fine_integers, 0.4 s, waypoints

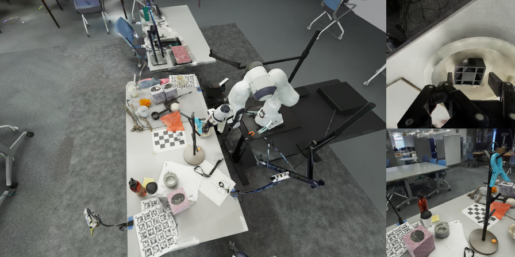R 482 -101 37, 31 -23 -92, 60 80 0, 62. Camera 811 676 1298, -15 -53 -83, -96 28 0
48159,-10149,3694,8694,26185,-1753,6196

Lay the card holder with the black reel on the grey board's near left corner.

47946,5640,7396,13007,26893,988,6196
